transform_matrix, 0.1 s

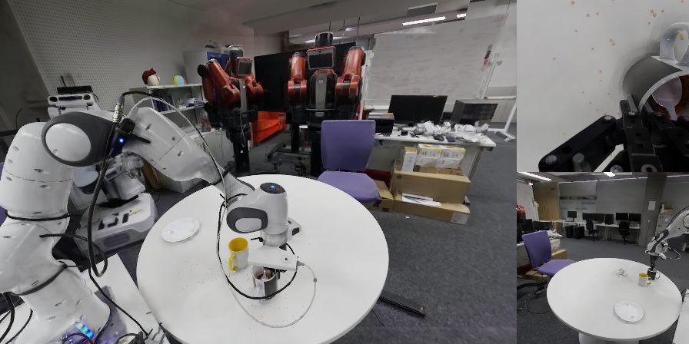R 493 -360 84, -3 0 -100, -49 87 1, 7. Camera 127 -690 696, 64 65 -41, 68 -73 -8
matrix: -0.869 -0.495 -0.026 0.493 -0.495 0.869 -0.003 -0.360 0.024 0.010 -1.000 0.084; gripper: 0.007

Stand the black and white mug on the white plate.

matrix: -0.864 -0.503 0.003 0.496 -0.503 0.864 0.002 -0.360 -0.003 0.000 -1.000 0.082; gripper: 0.000
